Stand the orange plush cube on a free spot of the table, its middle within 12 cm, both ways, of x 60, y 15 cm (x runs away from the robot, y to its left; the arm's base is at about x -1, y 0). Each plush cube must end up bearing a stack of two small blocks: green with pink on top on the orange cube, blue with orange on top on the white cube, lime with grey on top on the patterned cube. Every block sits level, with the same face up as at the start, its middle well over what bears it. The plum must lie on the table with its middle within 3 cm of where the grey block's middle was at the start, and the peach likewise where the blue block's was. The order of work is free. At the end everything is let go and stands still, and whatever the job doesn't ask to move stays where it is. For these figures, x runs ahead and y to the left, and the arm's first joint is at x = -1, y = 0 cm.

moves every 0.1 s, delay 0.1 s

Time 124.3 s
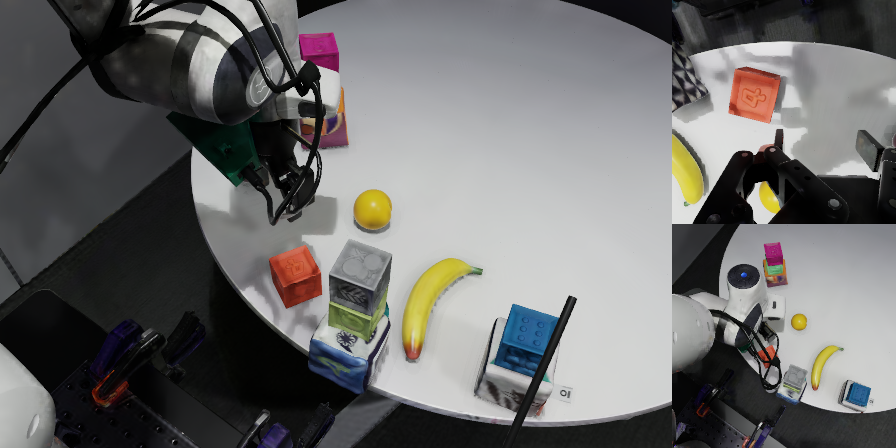C550 R483669389502600499440502580073e445519321

R504502464502512502500
R502503470502511502500
R502504473501510501500
R501504476501508501500
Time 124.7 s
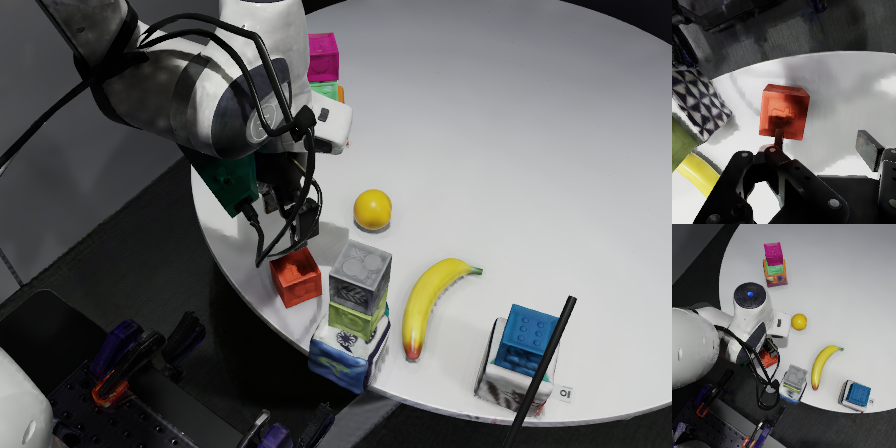C550 R485672381501600499448502586073e445518319

R501503479501507501500
R500502482501506501500
R500502483501506501500
R500502484501505501500
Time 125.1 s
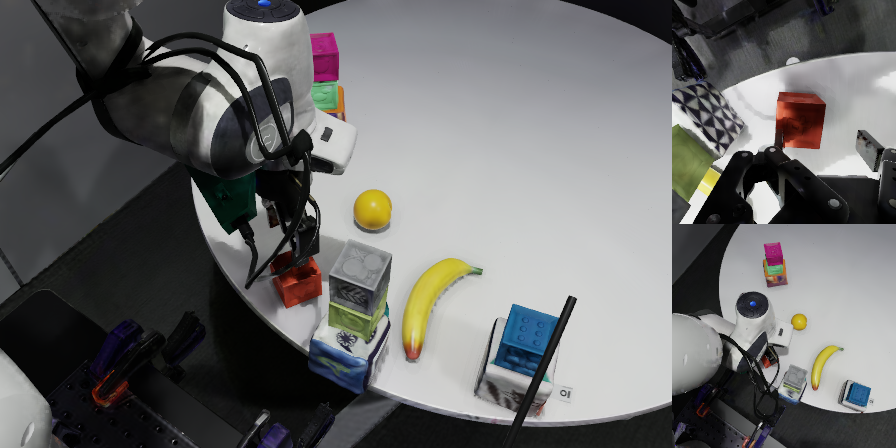C550 R486673377501600499453502588073e445518319

R501502485501505501500
R501502485501505501500
R500501488501504501500
R499500490501503501500
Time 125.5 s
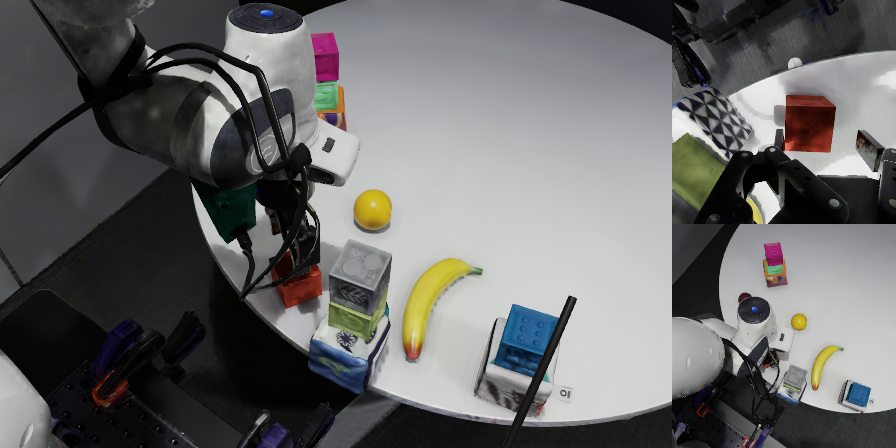C550 R487674375502600499456502590073e446518318

R498500492
R498499493
R498499494
R498498496
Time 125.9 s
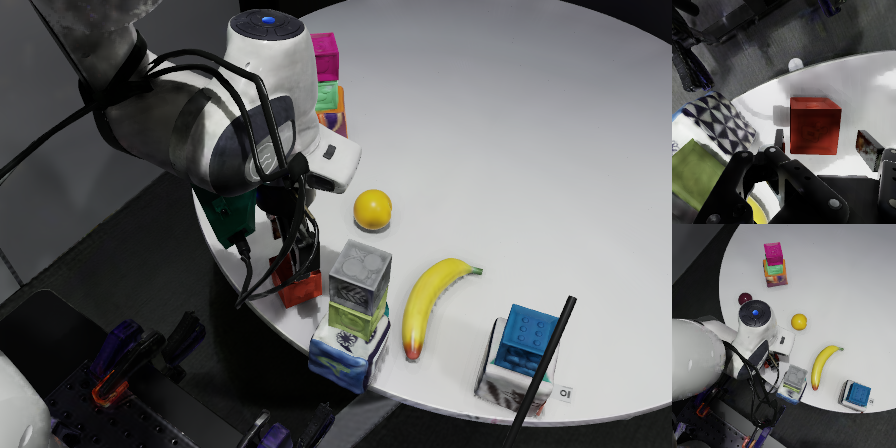C550 R487675373501600499458501591073e446518318

R497497498
R498496500
R498497500
hold
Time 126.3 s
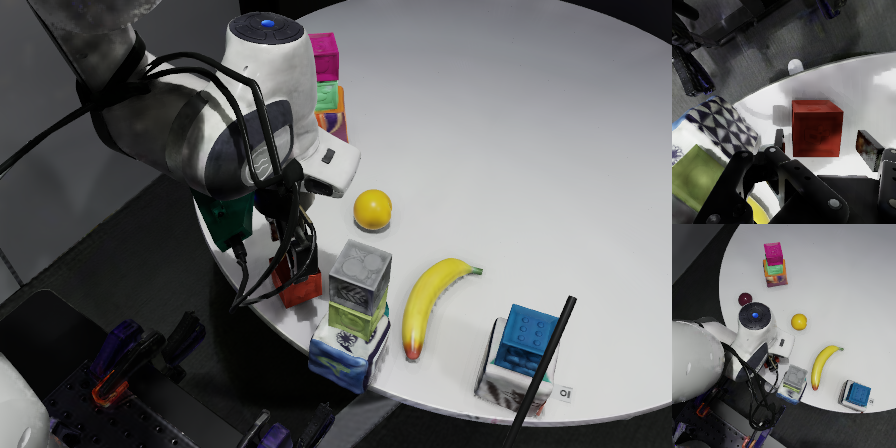C550 R486674373501600500458500591073e446518317

hold
hold
hold
hold
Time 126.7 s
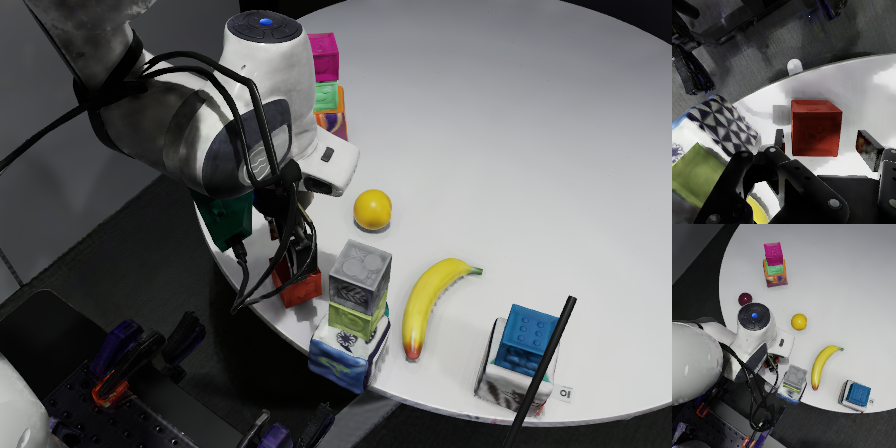C550 R486674373501600500457500590073e446518317

hold
R502514502500499500500
R503528504
R502541503
R500551501
R500542501
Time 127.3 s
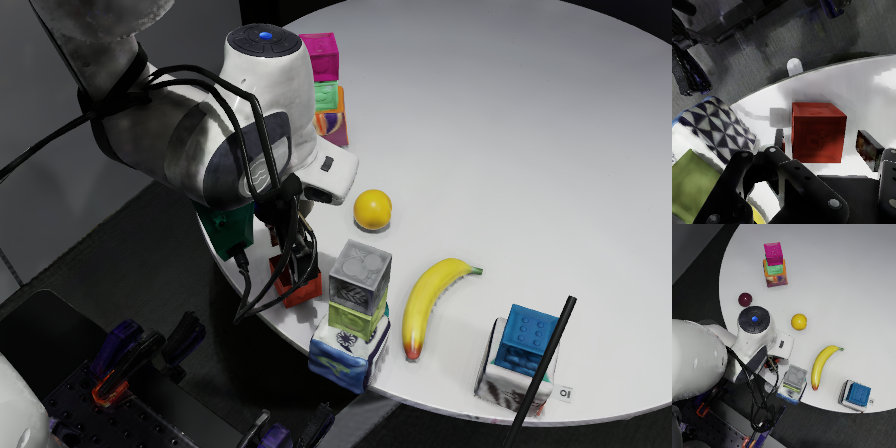C550 R486680372501600501457500590073e448520321

R502530503
R504517507
R505508509
R505504508
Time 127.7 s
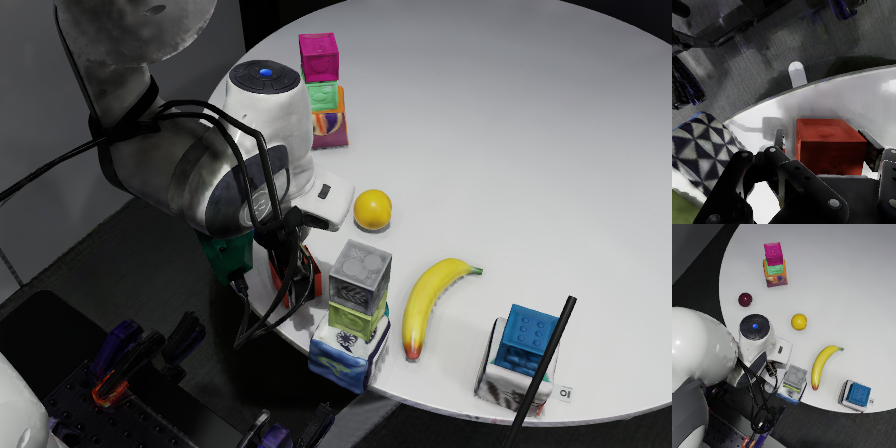C550 R485687371501600500457500590073e452524327

R504504507
R503505505500499500460
R502505503500499500460
R501504502500499501460
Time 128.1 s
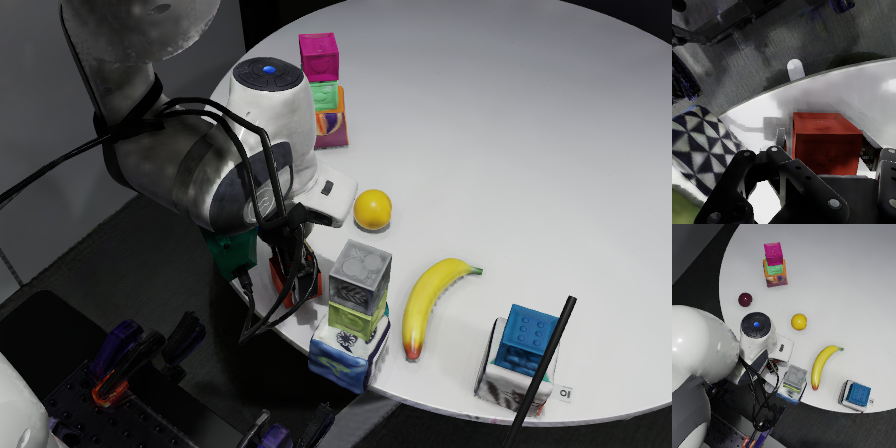C550 R486687373501600500456500590061e453524328

R500502501500500500460
R500489499500500500460
R499477498500500500460
R499459499500500500460
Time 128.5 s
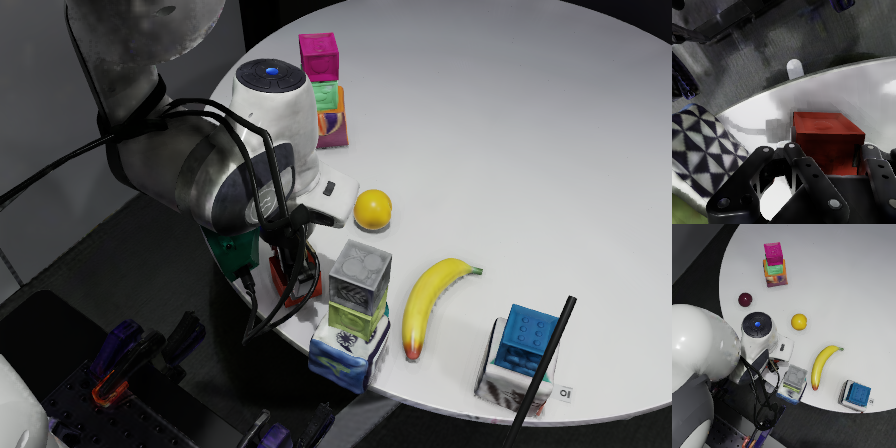C550 R486687373501600501456500590046e452524327

R499443498499500500460
R498449496
R497461494
R495477491
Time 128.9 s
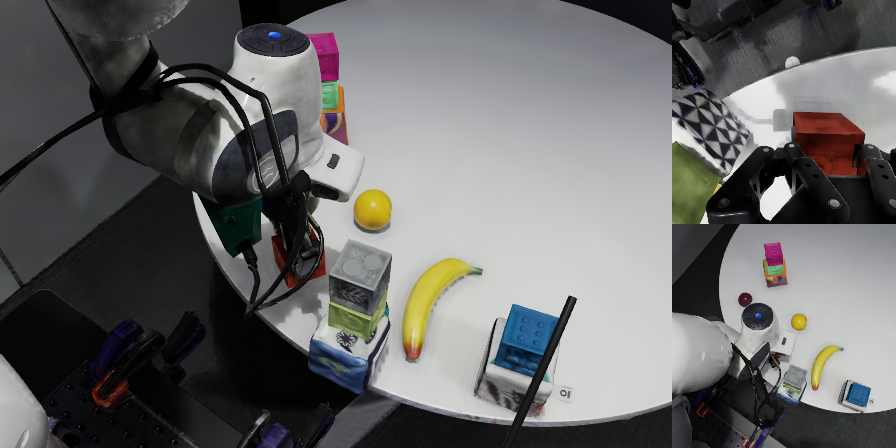C550 R488675376501600501456499590046e448520321

R493489488
R493494488
R495494490
R497494494
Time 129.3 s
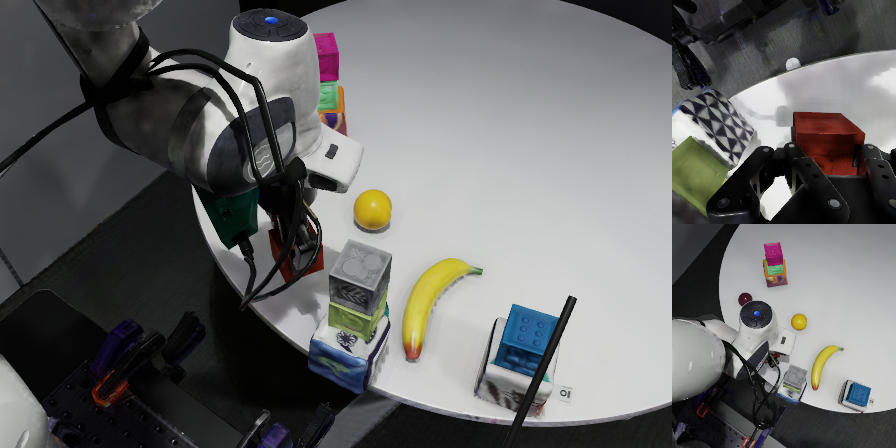C550 R486674373500600500456500590046e446518317

R499494498
R500496500
hold
hold
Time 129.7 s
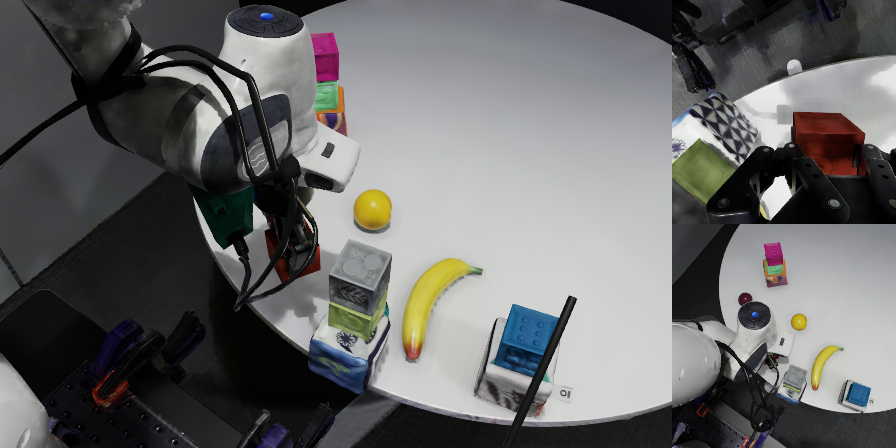C550 R486672373501600500456500590046e444517315

R501502500
R501502500
R501502501
R500502501
